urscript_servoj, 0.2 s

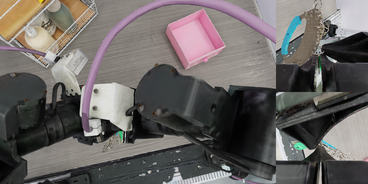R joints 59 89 113 -68 -10 -13, 175 20 357, 23 70 -68, 96 -26 5, 2. L joints -39 74 90 -60 29 -43, 168 40 348, 19 -77 -61, -22 -64 74, 4. Camera 141 5 764, 18 -4 -98, -22 -98 0
servoj([1.0239, 1.5583, 1.9725, -1.1782, -0.1678, -0.2324]) # right
rq_move(249) # right
servoj([-0.6729, 1.2868, 1.5712, -1.0531, 0.5046, -0.7571]) # left
rq_move(242) # left

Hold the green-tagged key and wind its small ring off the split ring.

servoj([1.0259, 1.5741, 2.0030, -1.2075, -0.1573, -0.2361]) # right
rq_move(255) # right
servoj([-0.5721, 1.3308, 1.5416, -1.0261, 0.7836, -0.6957]) # left
rq_move(255) # left
